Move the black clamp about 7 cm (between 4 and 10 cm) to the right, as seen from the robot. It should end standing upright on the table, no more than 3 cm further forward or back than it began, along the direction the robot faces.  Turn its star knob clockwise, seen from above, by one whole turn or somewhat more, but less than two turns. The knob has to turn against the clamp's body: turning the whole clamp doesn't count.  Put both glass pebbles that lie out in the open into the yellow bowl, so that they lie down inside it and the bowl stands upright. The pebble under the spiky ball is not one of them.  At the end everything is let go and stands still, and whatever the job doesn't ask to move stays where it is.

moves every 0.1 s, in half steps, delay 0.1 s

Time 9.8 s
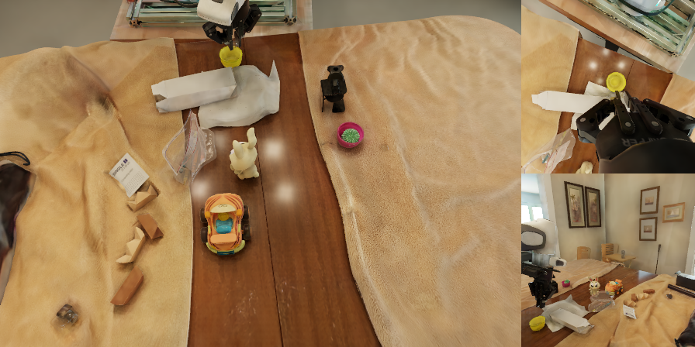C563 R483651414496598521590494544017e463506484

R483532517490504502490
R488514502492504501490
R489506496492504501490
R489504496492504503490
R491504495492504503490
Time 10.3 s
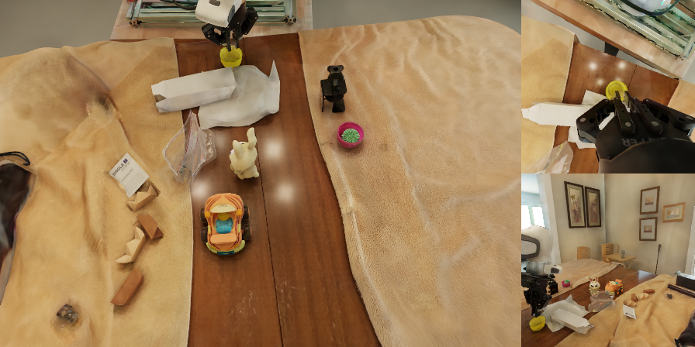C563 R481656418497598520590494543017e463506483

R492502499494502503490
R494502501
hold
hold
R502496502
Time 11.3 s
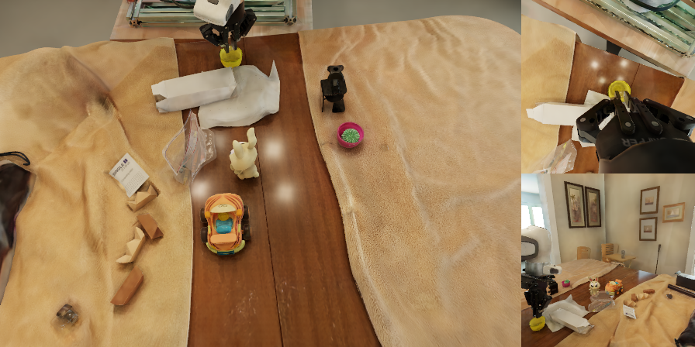C563 R480657417496598517591497542017e463506484

hold
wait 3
R497512507
R494522511
R496532511
R497538507
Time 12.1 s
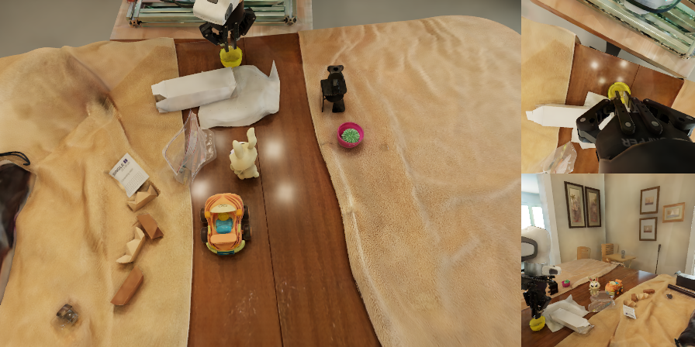C563 R480658419496598518591497542017e463506484

R498538502
R498536500
R497528496500498500514
R499522494500498500507
R499516494500498500507
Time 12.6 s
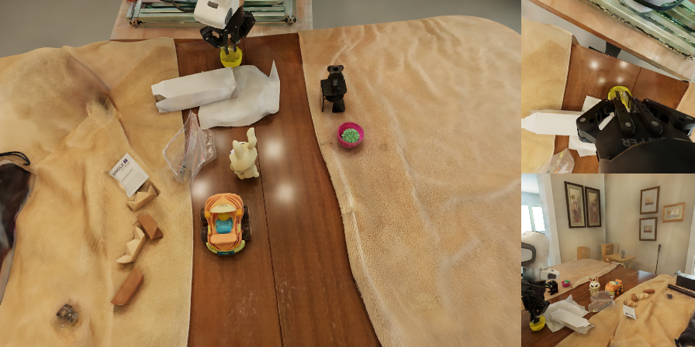C563 R480662420496598517591497542021e464506481

R499512494
R499512494
R499512494500500500500
R501492492
R500472490
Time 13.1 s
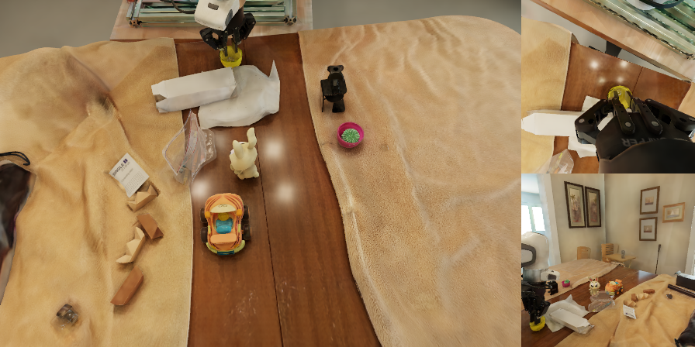C563 R480662420496598517591497542024e464506480

R503430481500494498500
R504392477499490496500
R519368469498452488500
R533358464494416479500
R558374458492390473500
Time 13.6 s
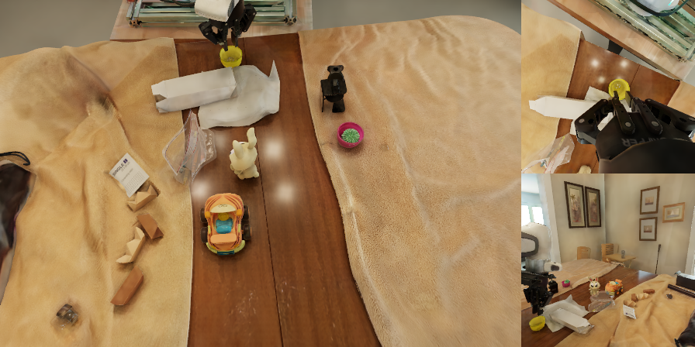C563 R481652415496599516585495553024e461506487

R578394455491378471500
R596418452492374473514
R607436448492372475514
R615446445492370477521
R616452441492370477511
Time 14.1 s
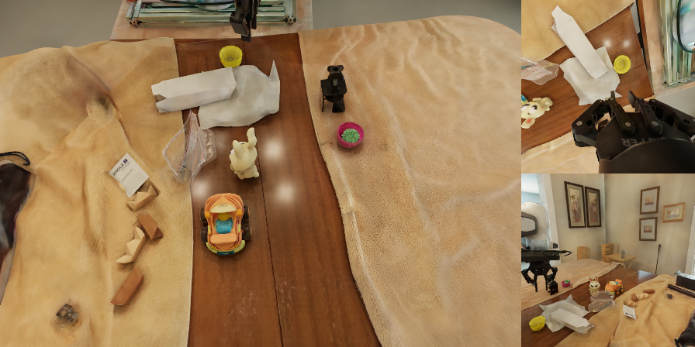C563 R493637406502600507531493595036e455507496

R617458436489370480520
R619460432487370482511
R620462428483370484517
R622462426481370485509
R624468425477370485507
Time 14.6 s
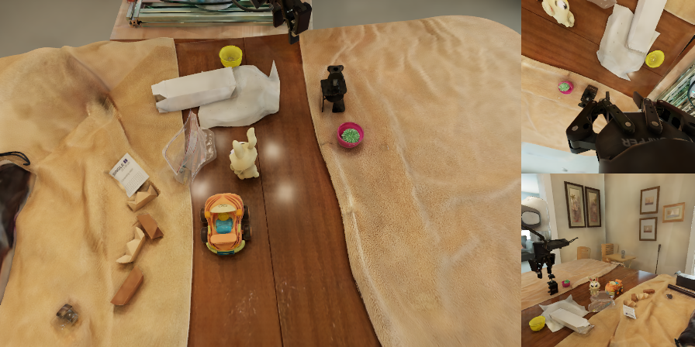C563 R515628395510600501443505582061e458506486

R623472423476370488500
R624498425478386489500
R622522426481402493500
R596556442489438496500
R568580457495464497500
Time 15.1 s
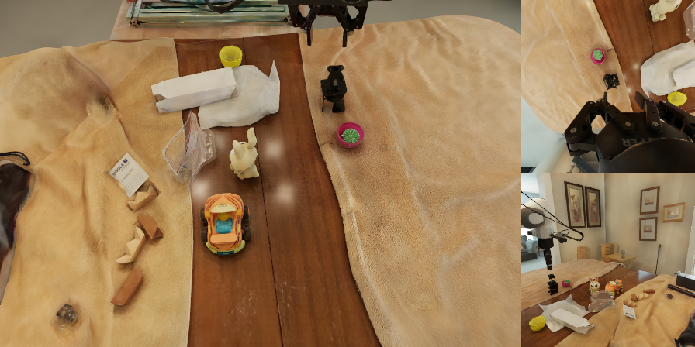C563 R534626383517598495404517521065e467507476

R542566473500484498500
R528538483502492498500
R523510490501496496500
R523492494501498494500
R524486498501498494500
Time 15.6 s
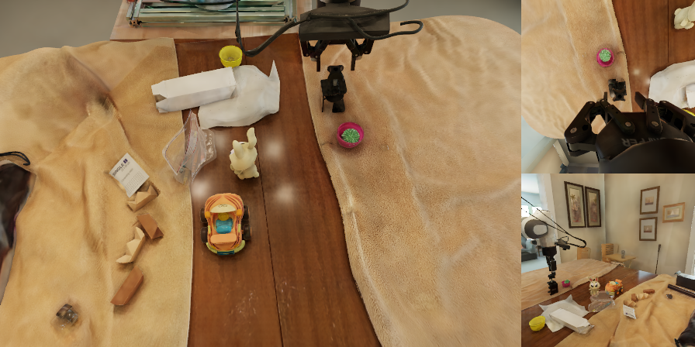C563 R538636379515599495402516511065e477509468

R522488500503498493500
R518490501503498495500
R511496504
R505500505
R501502506
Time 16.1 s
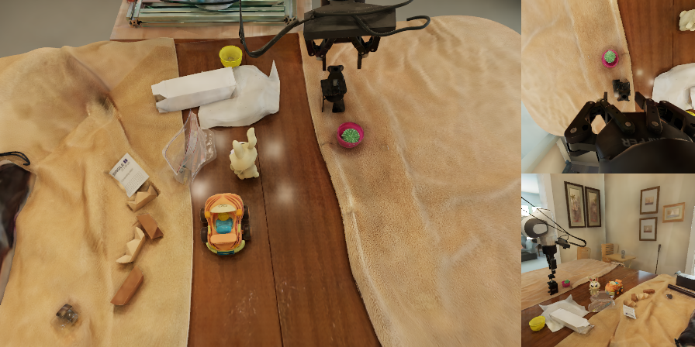C563 R541634378518598495402519510065e477510468

R499502504
hold
hold
hold
hold
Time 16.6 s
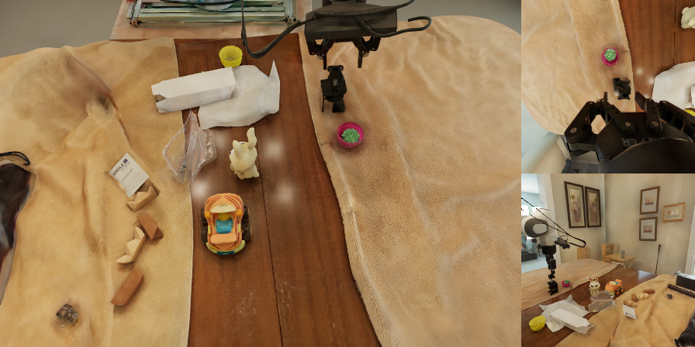C563 R541635379518598496402518510065e477510468

hold
hold
hold
hold
hold
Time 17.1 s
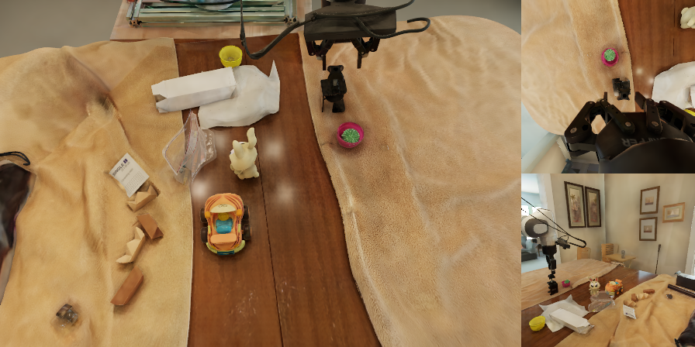C563 R541635379518598497402518510065e478510468

R499512504500498502500
R499526506503496504500
R496538511505496505500
R494546513507498507500
R494542511507498505500
R493536509507500505500
R496522503502498502460
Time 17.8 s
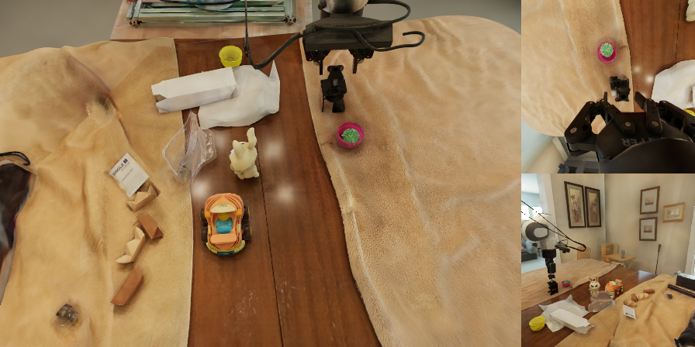C563 R540641381515599500401514509065e480511465

R498510500500496500460
R502502498500498500460
R502498498500500500460
R502498498500500500460
R500500500500502500469
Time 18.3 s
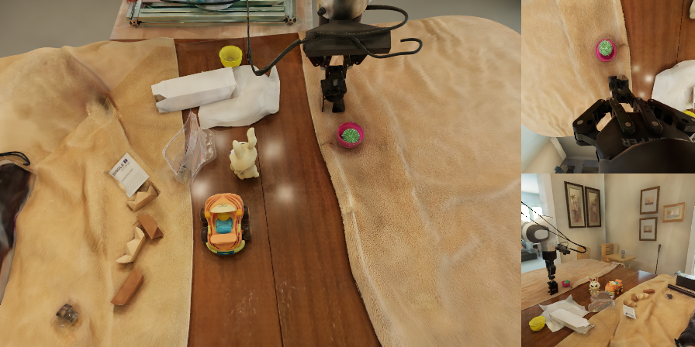C563 R540643382514599501401514508032e481511464

R500500500500502500469
R500500500500502500469
R500490500
R498482500
R496470501
R496458501
R496460501
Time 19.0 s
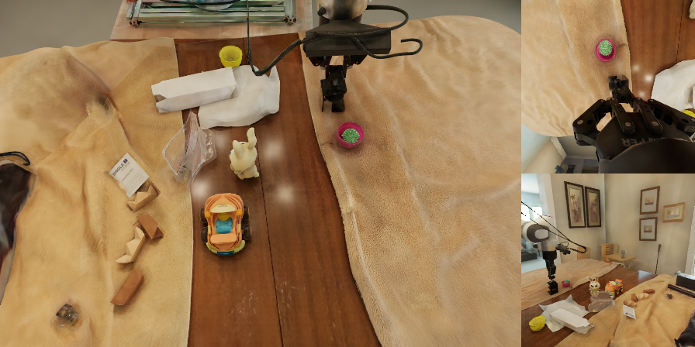C563 R540643382514599502401513508031e481511464

R494464501
R492472503
R492476503
R492480503
R492480503
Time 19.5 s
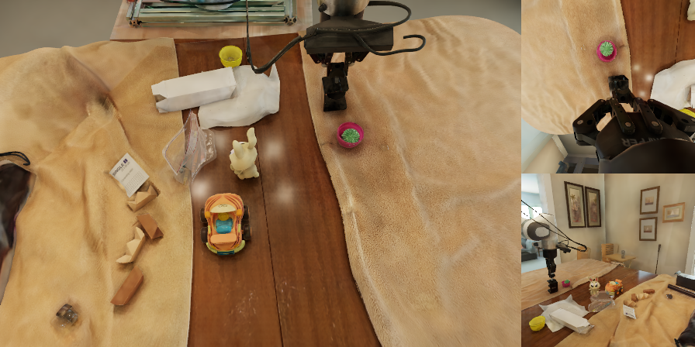C563 R540640381514599502401514508031e480511465

R492482503
R495486505
R495492505
R495500505
R495504505
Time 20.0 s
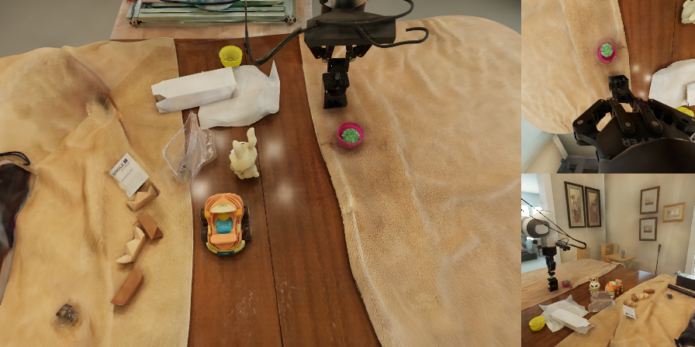C563 R540637381514599501401514509031e479510466

R496506503
R498504500
hold
hold
hold
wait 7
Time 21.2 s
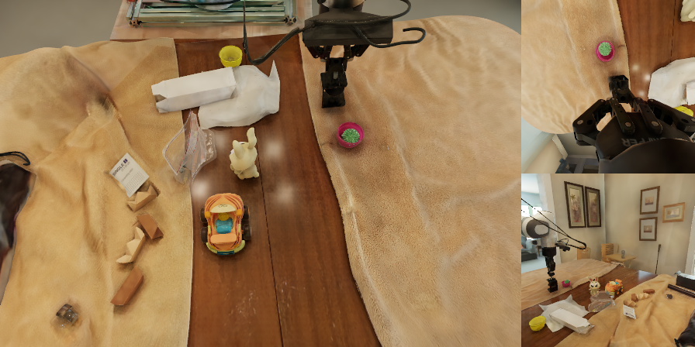C563 R539638382514599502401513509031e478510467

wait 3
R484500503500500502490
R470500503501500506490
R440502506500500510490
R419502511502502512490
R406504517502502512490
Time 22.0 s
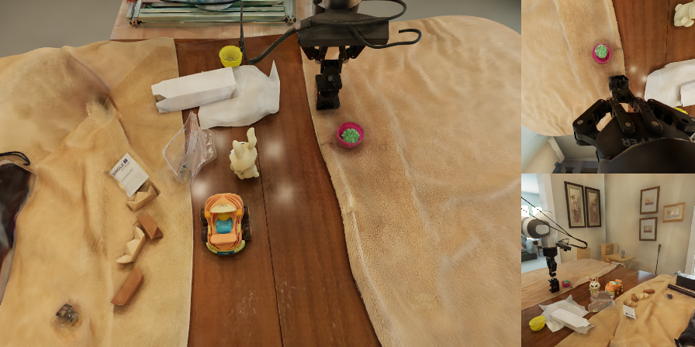C563 R535638381511599500401510508031e477510467

R402506520504502512490
R422510521503502508490
R446516519503502504490
R470518517
R485520510
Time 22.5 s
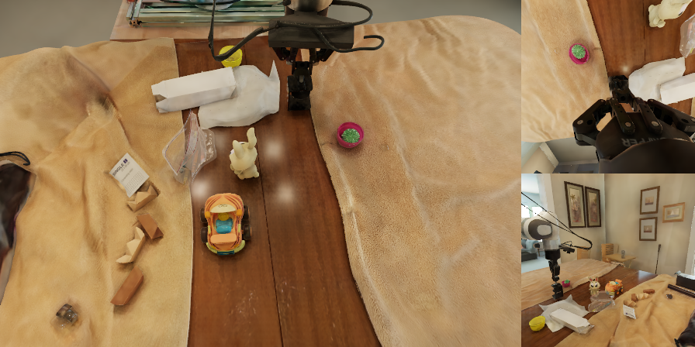C563 R521641382505600501401505509031e473509469

R493518505
R496518503
R498516500
R498518498
R498518498
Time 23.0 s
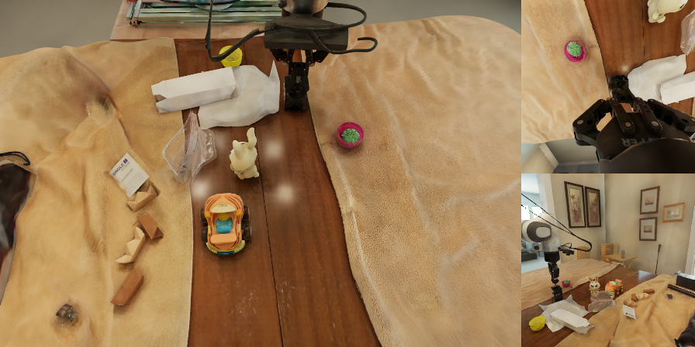C563 R520643384505600501401505510031e473509469

R499518496
R499516496
R499514496
R501512496
R501512496
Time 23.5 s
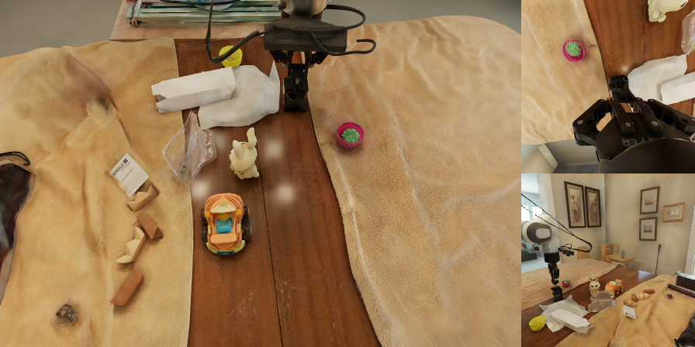C563 R519644384505600500401505509031e473509469

R502510498
R502508498
R502506500
R502506500
R502506500
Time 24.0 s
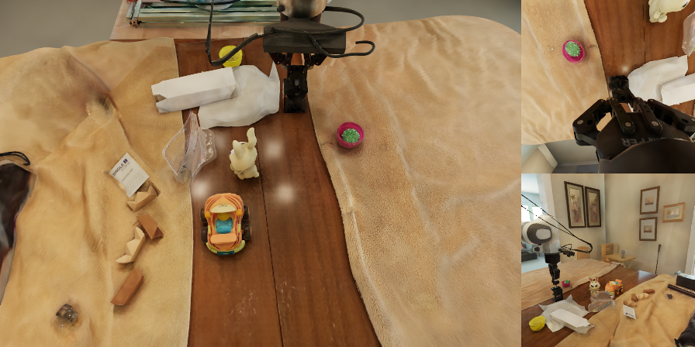C563 R519644383505600500401505509031e474509468

R504506499
R504506499
R502506500
R502504500
hold
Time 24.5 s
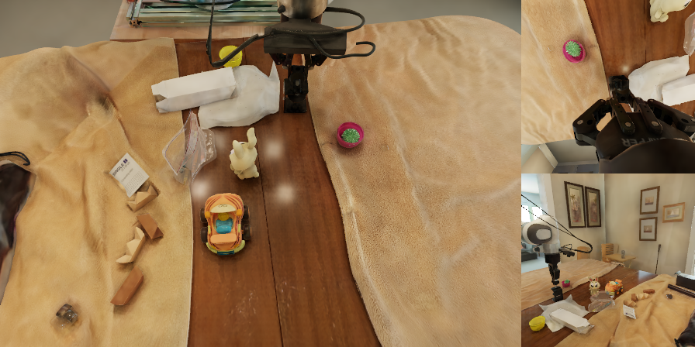C563 R520645383505600501401505509031e474509468

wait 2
R498506502504548501490
R498508502507594503490
R498510502509630503490
R498512502509644505490
R496512503507612503490
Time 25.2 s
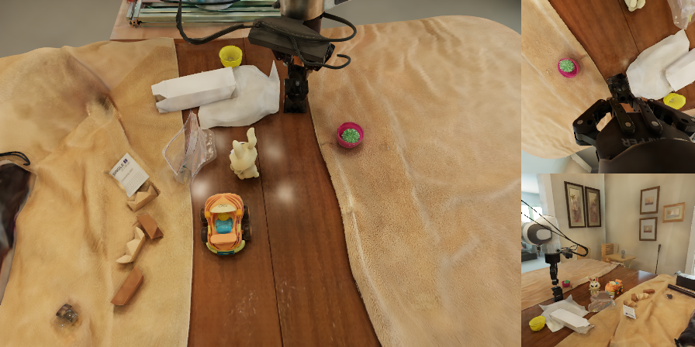C563 R520645383506600501413505549031e474509467

R496512503507616505490
R496512503507628505490
R496512503509646505490
R494512503509650505490
R495512505507616505490
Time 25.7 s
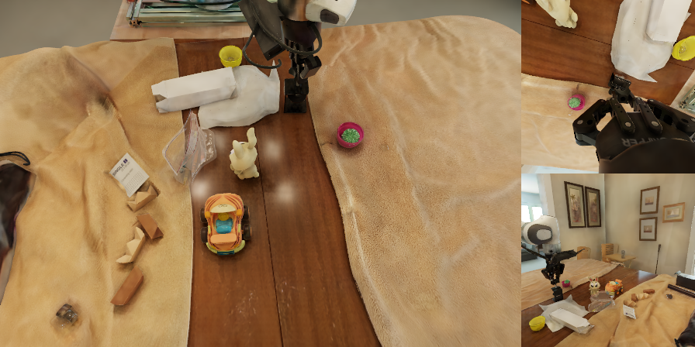C563 R520645383506600501474501596031e475509467

R495512505509618505490
R495512507509628505490
R495512507509640505490
R495512509509608505490
R495512509509614505490
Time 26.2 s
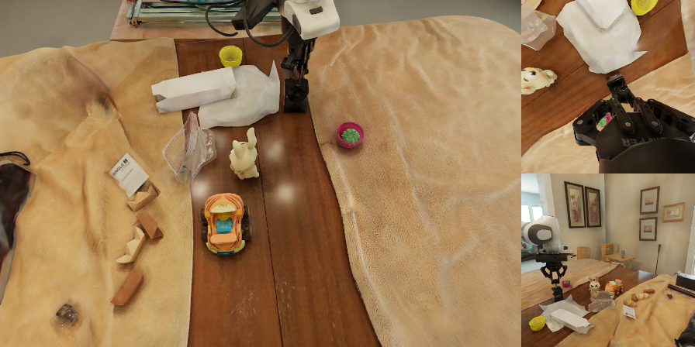C563 R520645382506600500550496586031e475509467

R495512509509626505490
R495512509509640505490
R496512511509610505490
R494512511509614505490
R494512511509628505490
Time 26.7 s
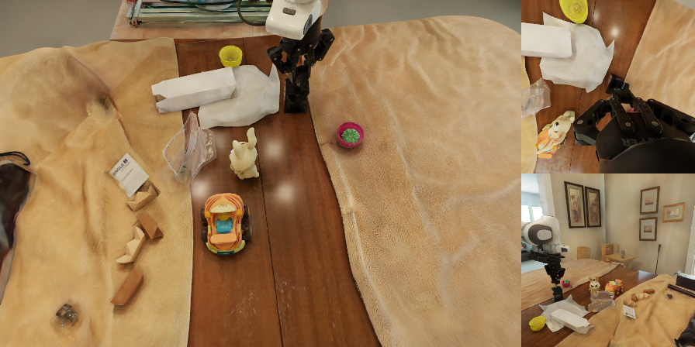C563 R520645382506600500595494530031e475509467

R494512511511640504490
R494512511509608505490
R494512511509614505490
R494512513509628505490
R494512513511642504490
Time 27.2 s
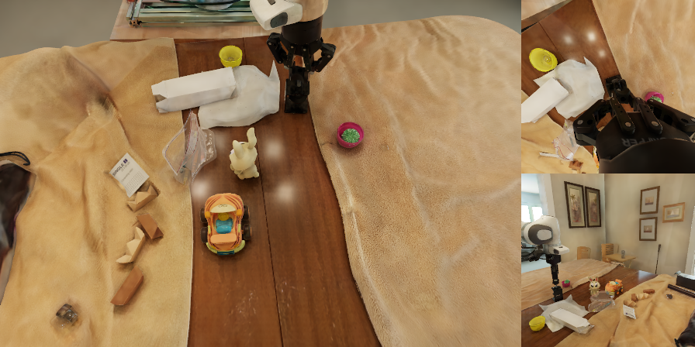C563 R520645382507600500590494457031e475509467

R494512513509610505490
R492512513507594505490
R492512513507586505490
R494508513507562505490
R494506511505536505490
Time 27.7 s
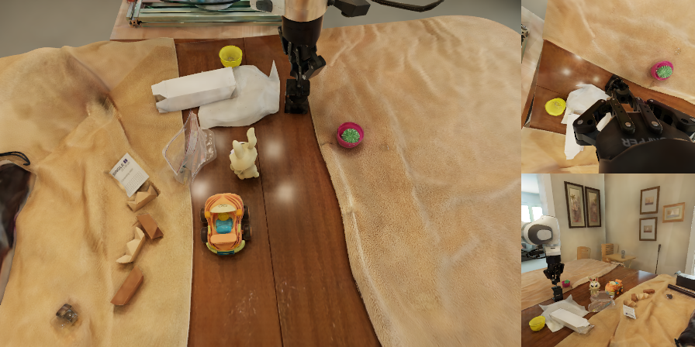C563 R520645382507600500545497411031e475509467

R493502509503518506539
R495498509503510506539
R495498509503506504539
R495496507503504504530
R495494507499456504520
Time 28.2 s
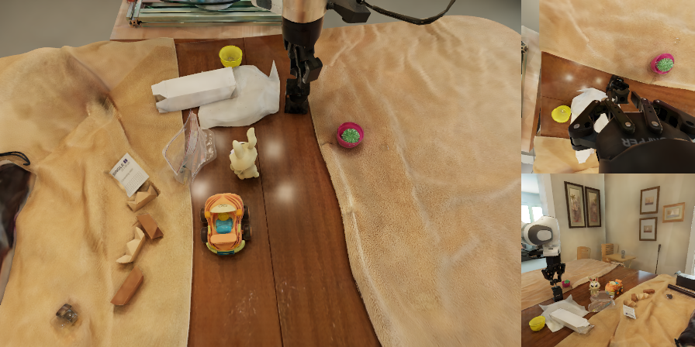C563 R520646382506600501536498407054e475510467

R495492505496410503511
R495492505494378503500
R494492503496400503500
R492492503494390503500
R492492501494380501500
